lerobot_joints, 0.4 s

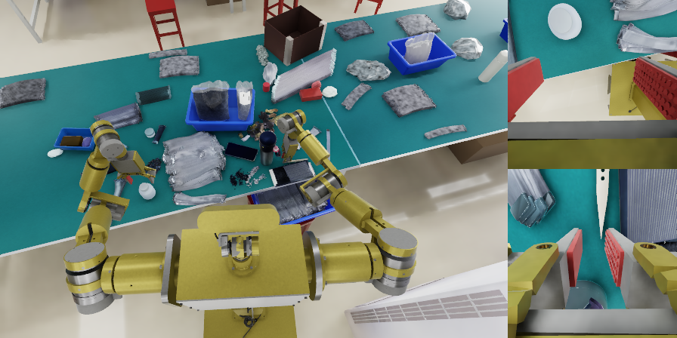R joints -36 107 -116 41 13 -90 -65, 617 -217 29, 6 8 -100, -99 -9 -7, 22. L joints -137 -71 118 -117 -59 140 -59, 413 418 220, 1 -1 -100, -1 -100 1, 81. Camera -147 -17 1235, 51 -3 -86, -5 -100 0
{"right_j1.pos": -36.0, "right_j2.pos": 107.3, "right_j3.pos": -115.9, "right_j4.pos": 40.7, "right_j5.pos": 13.3, "right_j6.pos": -90.3, "right_j7.pos": -65.2, "right_grip.pos": 26, "left_j1.pos": -137.5, "left_j2.pos": -70.5, "left_j3.pos": 118.1, "left_j4.pos": -116.5, "left_j5.pos": -58.6, "left_j6.pos": 140.0, "left_j7.pos": -58.5, "left_grip.pos": 97}

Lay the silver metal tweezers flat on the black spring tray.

{"right_j1.pos": -36.1, "right_j2.pos": 105.0, "right_j3.pos": -122.0, "right_j4.pos": 39.9, "right_j5.pos": 19.2, "right_j6.pos": -88.0, "right_j7.pos": -63.3, "right_grip.pos": 26, "left_j1.pos": -137.5, "left_j2.pos": -70.5, "left_j3.pos": 118.1, "left_j4.pos": -116.5, "left_j5.pos": -58.6, "left_j6.pos": 140.0, "left_j7.pos": -58.5, "left_grip.pos": 99}
